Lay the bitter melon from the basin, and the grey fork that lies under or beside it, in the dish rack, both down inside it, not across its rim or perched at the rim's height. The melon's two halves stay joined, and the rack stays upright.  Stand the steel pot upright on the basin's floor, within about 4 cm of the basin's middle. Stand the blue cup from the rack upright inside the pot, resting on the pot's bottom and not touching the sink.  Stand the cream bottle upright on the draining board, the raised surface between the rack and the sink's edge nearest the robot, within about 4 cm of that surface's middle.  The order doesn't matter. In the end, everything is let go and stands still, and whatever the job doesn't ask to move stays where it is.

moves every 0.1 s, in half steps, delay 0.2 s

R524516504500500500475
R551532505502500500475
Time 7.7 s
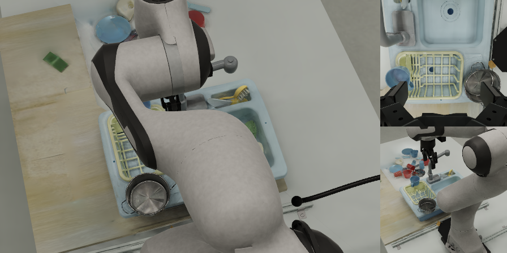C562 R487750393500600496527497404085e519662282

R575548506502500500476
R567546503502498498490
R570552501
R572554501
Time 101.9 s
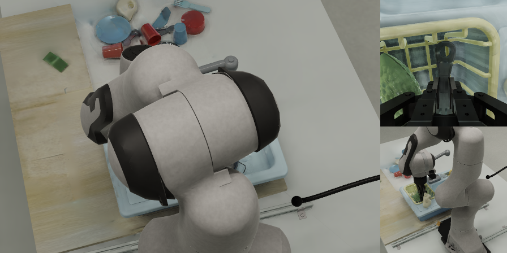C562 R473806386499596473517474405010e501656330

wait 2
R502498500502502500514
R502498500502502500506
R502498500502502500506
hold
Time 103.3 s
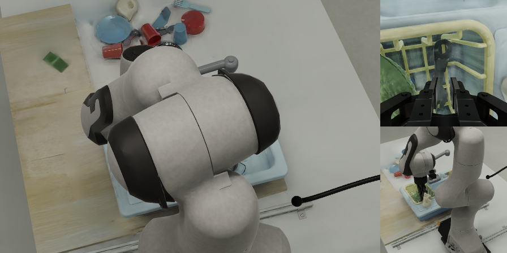C562 R474806386499596474516474405016e501656328

R500420504
R506384503508500499500
R511358507516496500500
R523350508524494502500
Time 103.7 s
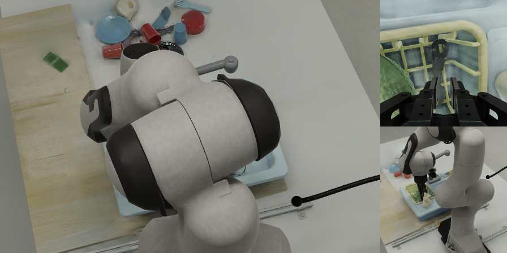C562 R475797386500597474514475404016e500656318

R530350503528494501500
R540358494528494501500
R541366488526494503500
R541370486524494504500
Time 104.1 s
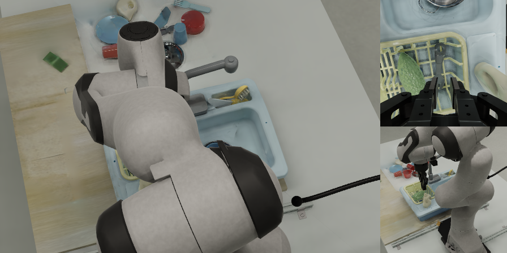C562 R479776389501599488513488402016e500659293

R541372486524494504500
R529410487516494502500
R519450490508492499500
R511484491502492498500
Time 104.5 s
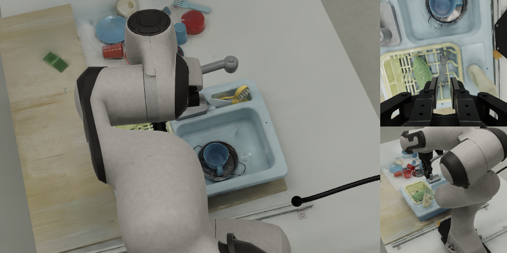C562 R484758388499600500513501401016e501666274

R507502493496492498500
R506508495494492499500
R506504497496492498500
R504502500496494498500
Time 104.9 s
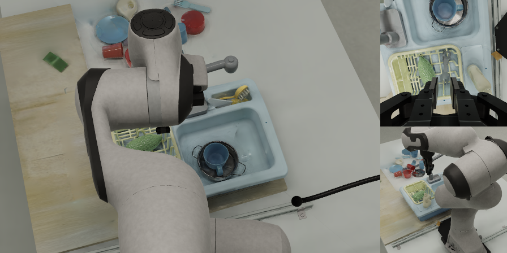C562 R485757387500600502514502401016e501669269

R500500500496496500500
hold
R496500502
R498500504
